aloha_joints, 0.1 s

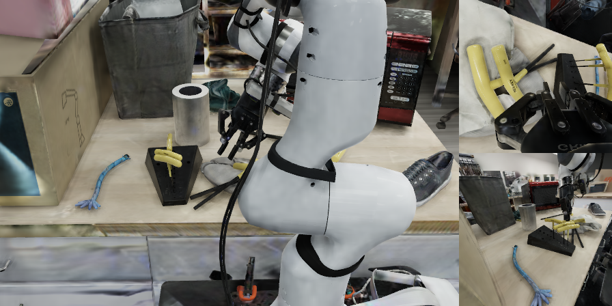R joints -8 8 10 -130 32 111 -24, 419 133 85, -37 50 -78, 2 84 54, 25. Camera -546 159 687, 85 -3 -53, -3 -100 0
[-0.141, 0.131, 0.170, -2.274, 0.563, 1.934, -0.414, 0.28]

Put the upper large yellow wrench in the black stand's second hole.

[-0.128, 0.102, 0.157, -2.282, 0.518, 1.934, -0.131, 0.28]
